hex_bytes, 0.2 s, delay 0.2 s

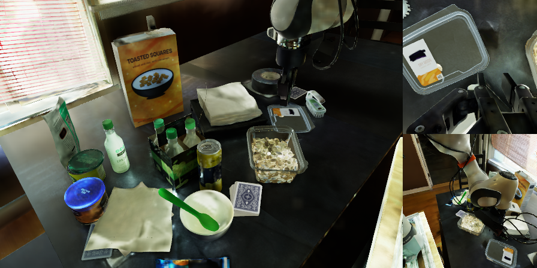R 230 410 693, 3 100 -2, -47 -1 -88, 26. Camera 533, -3 60 80, 100 5 0

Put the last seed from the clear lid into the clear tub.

8117659798047FA7E6B4F
